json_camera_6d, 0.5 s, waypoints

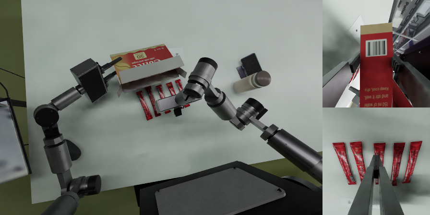R 39 -8 693, -15 12 98, -94 29 -18, 0. L -171 -176 615, 65 -62 43, 10 -50 -86, 45. Base. Camera 723, 13 -9 -99
{"right": {"position": [0.039, -0.008, 0.693], "rotation": [0.307, 0.950, -0.065, -0.940, 0.291, -0.178], "gripper": 0.000}, "left": {"position": [-0.171, -0.176, 0.615], "rotation": [-0.753, -0.603, 0.265, 0.097, -0.499, -0.861], "gripper": 0.045}, "base": [0.000, 0.000, 0.000]}

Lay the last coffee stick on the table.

{"right": {"position": [0.058, -0.050, 0.687], "rotation": [0.223, 0.974, 0.034, -0.936, 0.224, -0.272], "gripper": 0.000}, "left": {"position": [-0.158, -0.159, 0.642], "rotation": [-0.720, -0.251, 0.647, -0.184, -0.830, -0.527], "gripper": 0.039}, "base": [0.000, 0.000, 0.000]}
